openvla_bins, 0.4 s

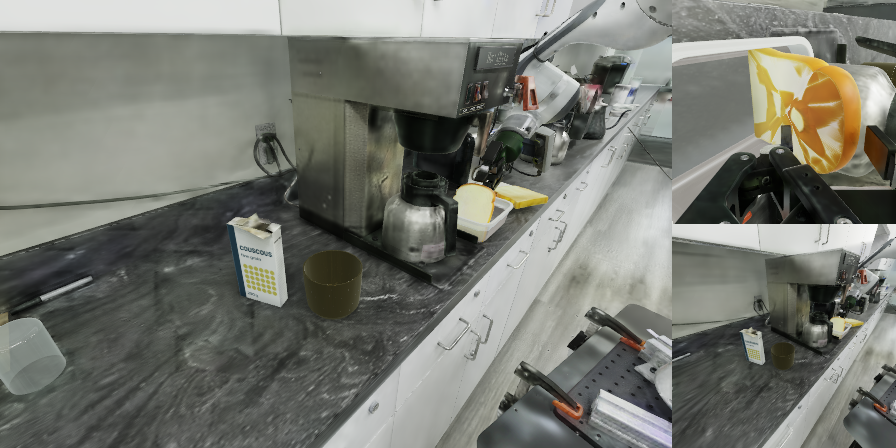R 369 -96 822, -59 77 -24, -40 -53 -75, 57. Camera 438, -1 -88 -48

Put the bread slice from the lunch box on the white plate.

128 128 128 128 128 128 165
